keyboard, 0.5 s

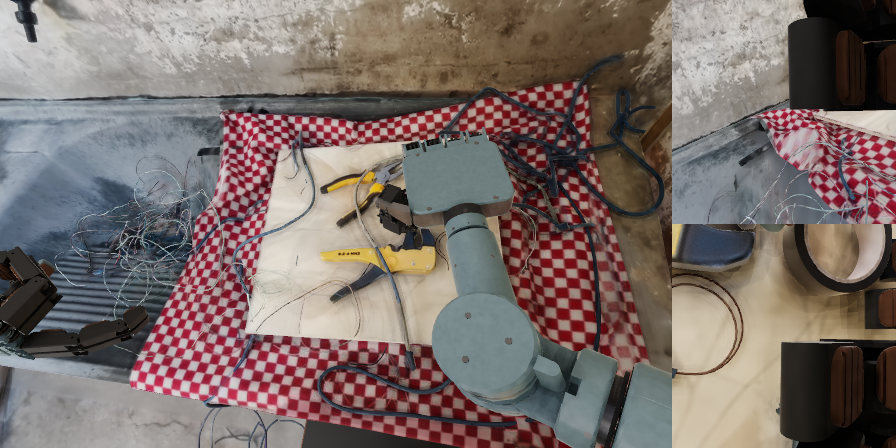R 46 475 247, -4 99 -11, -37 -12 -92, 44, tips -71 -71 109, -84 -132 118, -56 -133 113, -14 -82 62, 5 -92 54. L -421 399 138, 12 35 93, 99 2 -14, 147, tips -81 47 121, -118 210 87, -92 222 82, -12 82 61, 8 92 52. Camera 604, -14 90 42, 99 16 0

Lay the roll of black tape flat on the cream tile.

R> a2 r15 s1 z25 thumb -3 5 5 index -4 -8 1 middle -11 -23 3
